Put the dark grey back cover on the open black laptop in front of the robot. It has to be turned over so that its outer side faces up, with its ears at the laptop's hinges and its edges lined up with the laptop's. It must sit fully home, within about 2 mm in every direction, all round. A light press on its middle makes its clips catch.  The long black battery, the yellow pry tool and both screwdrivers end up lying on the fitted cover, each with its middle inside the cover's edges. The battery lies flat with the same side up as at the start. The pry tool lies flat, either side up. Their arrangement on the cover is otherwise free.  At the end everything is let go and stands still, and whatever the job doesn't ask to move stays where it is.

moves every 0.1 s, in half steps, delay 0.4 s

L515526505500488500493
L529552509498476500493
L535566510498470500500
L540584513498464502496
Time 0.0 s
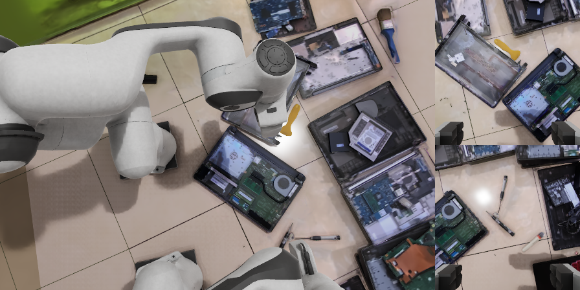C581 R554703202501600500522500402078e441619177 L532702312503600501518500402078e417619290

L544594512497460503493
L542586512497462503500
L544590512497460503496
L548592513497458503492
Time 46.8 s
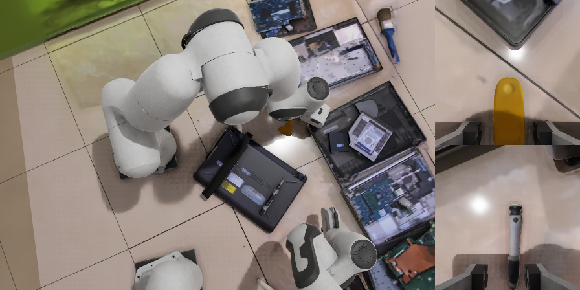C581 R594772217501600501505501400032e528633182 L574783325499600499588501453045e509640312

R511500496 L502504500
R507498497 L502504500
R502494498 L502504500
R500492500 L502504500
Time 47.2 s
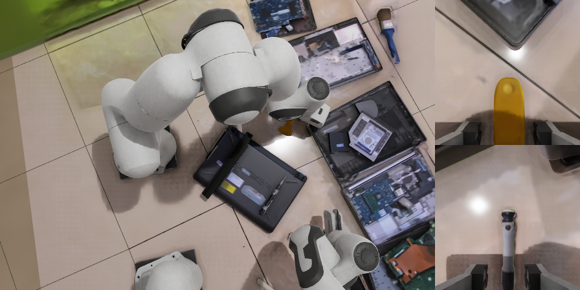C581 R596774215501600501502501400032e530635182 L574783325499600499588501453045e509640312

R500490500 L502504500
R500490500 L502504500
R500490500 L502504500
R500490498 L502504500
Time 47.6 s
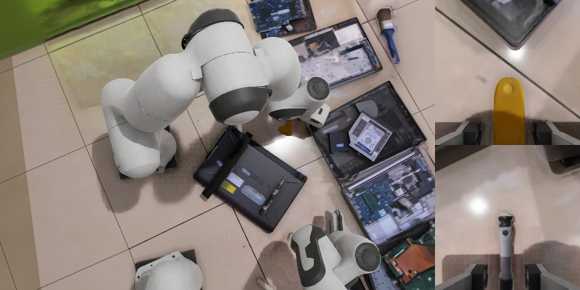C581 R597775215500600501501501400032e531636182 L574783325499600499588501453045e509640312

R498490498 L502504500
R498492498 L502504500
R497492497 L502504500
R497494497 L502504500
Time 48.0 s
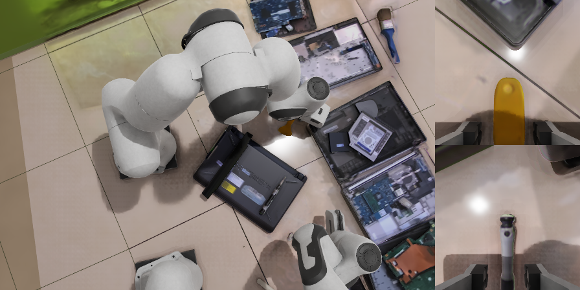C581 R597775215499600501502501400032e531636183 L574783325499600499588501453045e509640312

R497496497 L502504500
R496498499 L502504500
R494500499 L502504500
R494502499 L502504500
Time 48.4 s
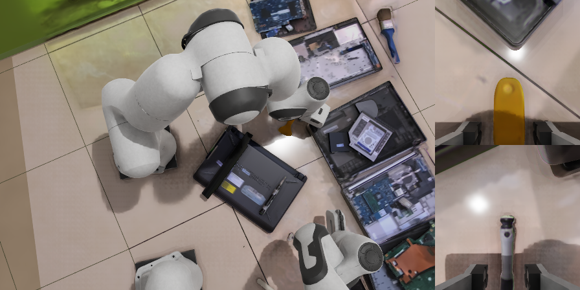C581 R597774215499600501502501400032e531636183 L574783325499600499588501453045e509640312

R494502499 L502504500
L502504500
L502504500
L502504500
L502504500
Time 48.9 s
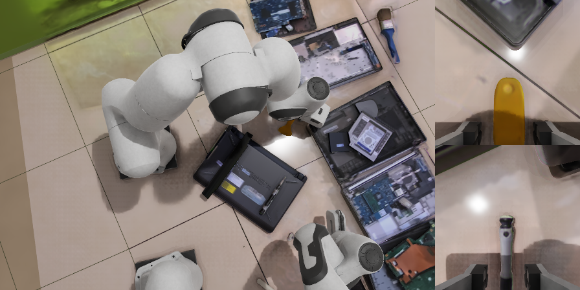C581 R597774215499600500502500400032e531636183 L574783325499600499588501453045e509640312

L502504500
L502504500
L502504500
R502520502500500498500 L502502500
R499542504 L502498500
R499548504 L502500500502502498491
R501552506 L502500500502502498491
R505544507500500498495 L500500498500502500491
R509532506498502498495 L500500498
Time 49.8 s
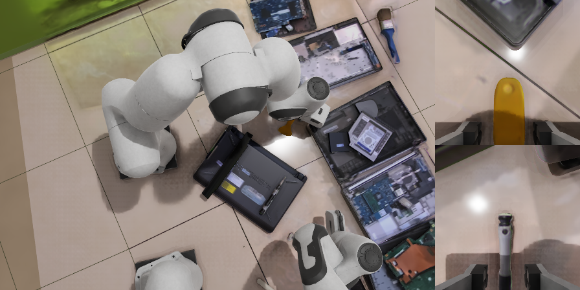C581 R596774215499600500502500400032e531636183 L574783325499600499588501453045e509640312

R511524505498502498491 L500500498500500500490
R513518505
R515516505 L500500498500500500491
R515514505 L500500498500500500492
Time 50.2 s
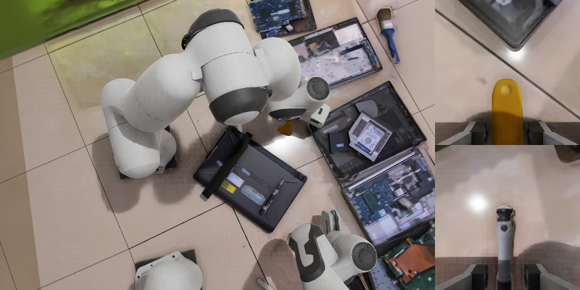C581 R595779215499600500503500400027e533638185 L574783326499600500588501453030e509640312

R515516505500500498495 L500500500500500500492
R513516505500500498495
R509514504500500498495 L500472502
R505512503 L500446502
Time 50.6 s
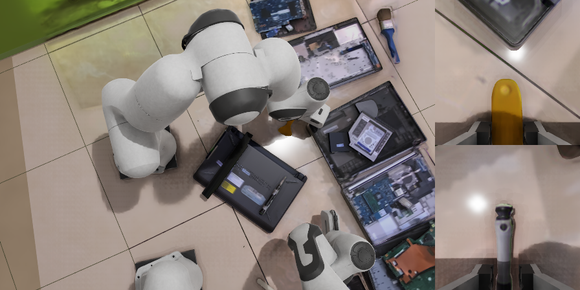C581 R595780215499600500502500400022e533638185 L574783325499600500588501452026e509640312

R504508501500500500495 L489424502
R502504500500500500495 L477408501
R500500500500500500491 L448408503500504502490
R498500500500500500491 L423412503497504503490
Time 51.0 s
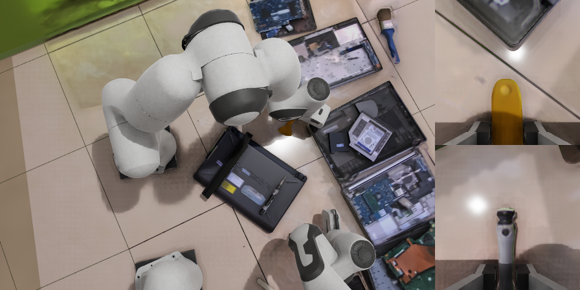C581 R596781215500600500502500400016e534640185 L575782325500600500588500452026e509639312

R498480502500500500491 L398430508497508503490
R495460503 L382442512497510503490
R495448505 L387456509497510503490
R485436511500494500490 L385466509498510502490
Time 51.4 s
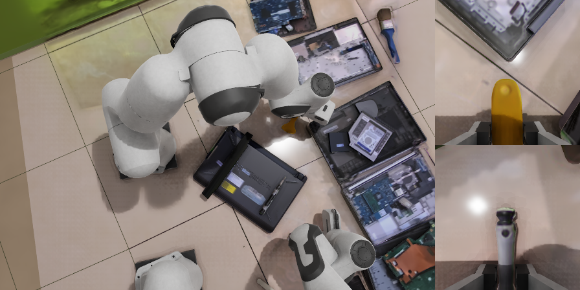C581 R597781215501600500502500400015e535640185 L575773326501600501588500452026e503634311

R474428515500490502490 L388472507498510500490
R464430514499490504490 L392476506498510500490
R450434520499484504490 L389480510498510500490
R439438525499478504490 L387482511498512498490
